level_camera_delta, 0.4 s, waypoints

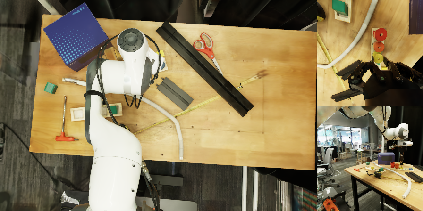R -69 959 213, 0 100 0, -30 0 95, 35. Camera 1023, 0 100 7, 100 0 0

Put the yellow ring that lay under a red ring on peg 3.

R500506500500500500465
